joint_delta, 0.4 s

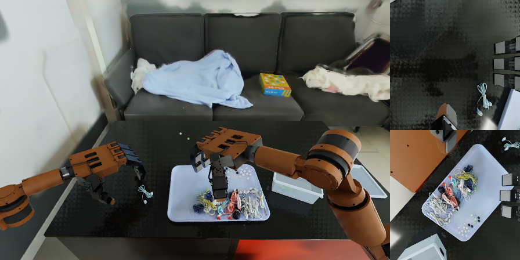R joints 146 -78 -121 -109 35 77 10, 442 -80 175, -40 -20 -89, -90 28 34, 114, tips -130 -32 146, -225 -161 110, -201 -193 108, -174 -219 95. L joints -107 -35 -55 96 -146 -27 -81, 510 298 55, -19 13 -97, 98 -8 -20, 106, tips -132 44 140, -198 163 116, -174 194 113, -144 217 102. Torso joints 214. Base. Camera 86 0 668, 79 -1 -61, -1 -100 0

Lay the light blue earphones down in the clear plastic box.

R481589589476569518466500t500499500i499500500m500500500r499499499 L662372503714631991560491t500502499i508494505m508493505r507493505 B500500502
